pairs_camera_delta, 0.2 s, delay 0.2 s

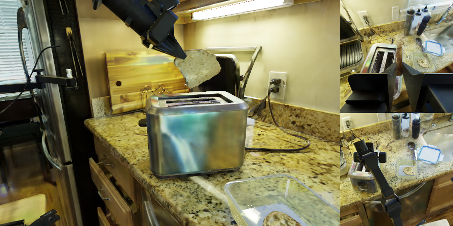R 24 -133 480, 75 58 32, 20 26 -95, 10. Camera 333, -3 -95 -30

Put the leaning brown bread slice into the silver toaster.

position x=-1 y=+7 z=+22 rotation rx=+2.9 ry=+1.0 rz=+1.3 grip=+1
